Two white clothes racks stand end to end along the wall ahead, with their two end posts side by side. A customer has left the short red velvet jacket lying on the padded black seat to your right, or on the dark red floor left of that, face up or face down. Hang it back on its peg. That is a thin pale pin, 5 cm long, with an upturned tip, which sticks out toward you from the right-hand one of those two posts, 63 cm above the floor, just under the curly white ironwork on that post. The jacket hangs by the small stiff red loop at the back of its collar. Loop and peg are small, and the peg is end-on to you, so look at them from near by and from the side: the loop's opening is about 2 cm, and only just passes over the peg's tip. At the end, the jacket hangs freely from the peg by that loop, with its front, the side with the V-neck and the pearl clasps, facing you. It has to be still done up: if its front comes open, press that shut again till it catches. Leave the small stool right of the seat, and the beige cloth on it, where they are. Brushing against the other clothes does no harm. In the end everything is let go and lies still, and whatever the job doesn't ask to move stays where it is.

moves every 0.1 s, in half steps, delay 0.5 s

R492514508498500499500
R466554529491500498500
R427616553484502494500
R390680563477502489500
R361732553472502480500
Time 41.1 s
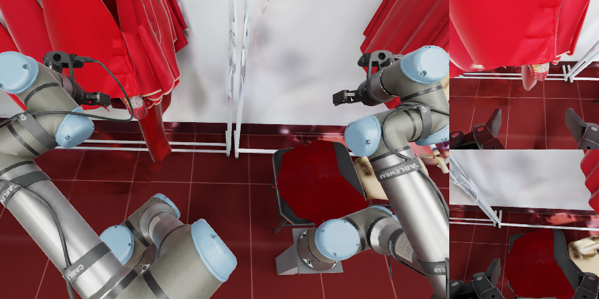C561 R596663383499589546600499504088 L397657376496586550600503502087

R349770523471502474500
R402680504483502482500
R413690474486500477500
R416720445490498468500
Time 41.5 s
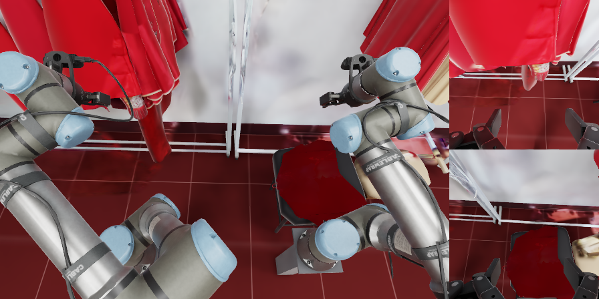C561 R581687392504593535600495504088 L397657376496586550600503502087

R429692446491498471500
R460672430497498470500
R484676411501494465500
R504718377507490453500
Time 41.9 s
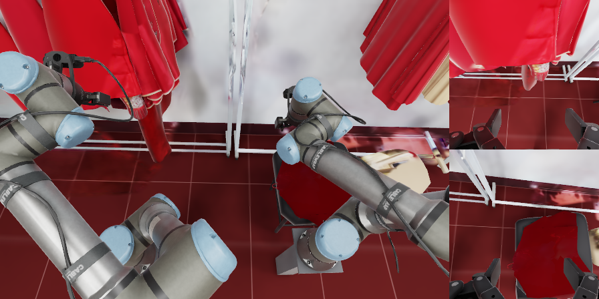C561 R564719393514596525599484504088 L397657376496586550600503502087

R539664393516488459500
R559618415520486464500
R562574441521486470500
R555544464517488479500
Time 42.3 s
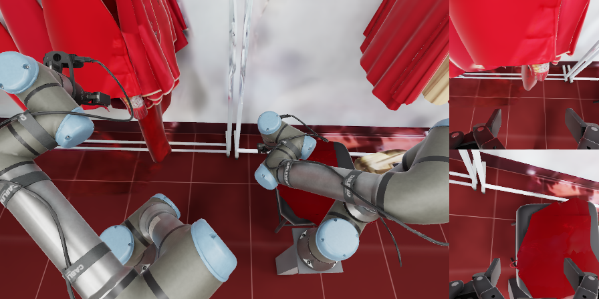C561 R553759379536591521592462507088 L397657376496586550600503502087

R534520481512492489500
R517508494505496495500
hold
hold
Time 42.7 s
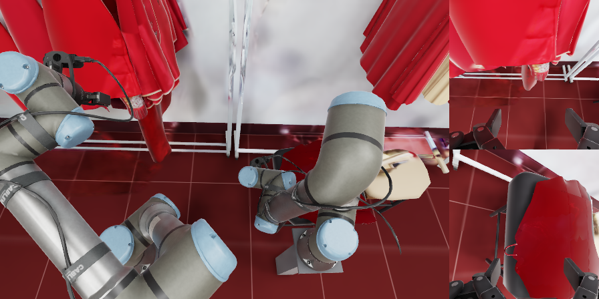C561 R562783362554577535580440509088 L397657376496586550600503502087

hold
hold
R498510500500500500460
R498520499500502500460
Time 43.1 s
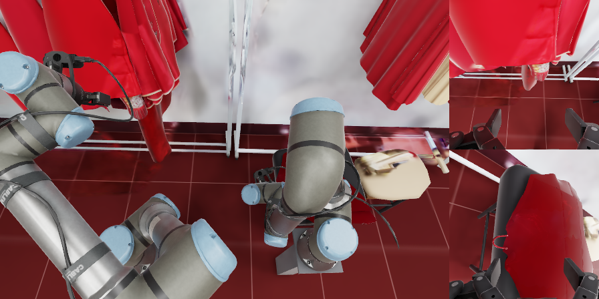C561 R566786360556572540576436508088 L397657376496586550600503502087

R498520499500502500460
R500518498500502500476
R500518500500500500491
R500518500
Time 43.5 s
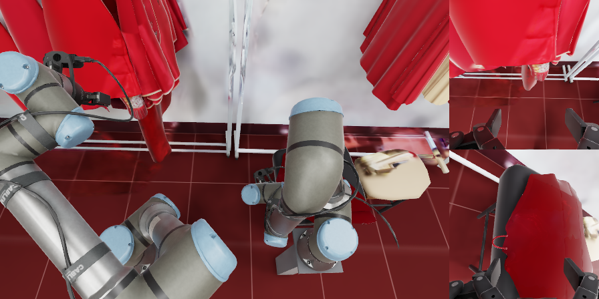C561 R566786360556572540576436508087 L397657376496586550600503502087

R500516500
R500514500
R500516498
R498514499
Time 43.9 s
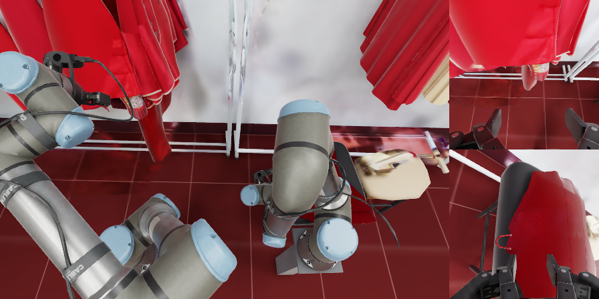C561 R566790359557572540576435508046 L397657376496586550600503502087

R498512499
R498510500
R500510500
R500510500
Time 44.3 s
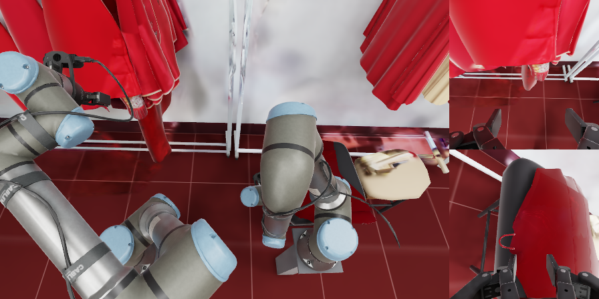C561 R566793359557572540576435508046 L397657376496586550600503502087

R500508500
R500508500
R500504500
hold
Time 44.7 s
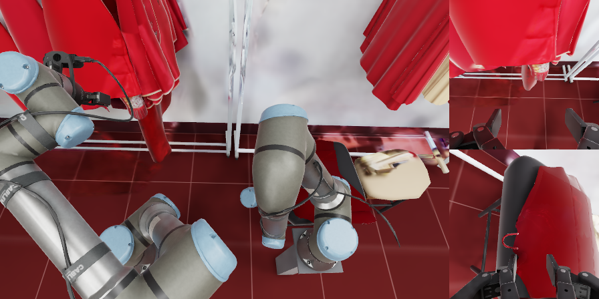C561 R566795359557572540576435508046 L397657376496586550600503502087

R502500501
R504500501
R506500500
R508500500
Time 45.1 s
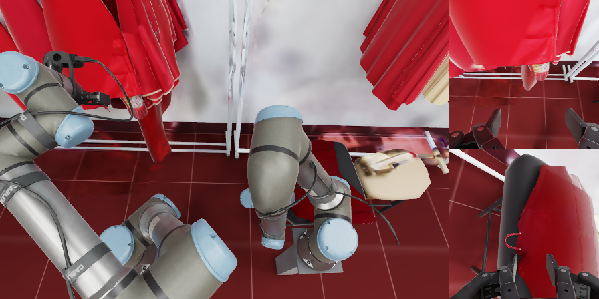C561 R566796359557572540576435508046 L397657376496586550600503502087

R506500500
R506500500
R506500500
R508500500
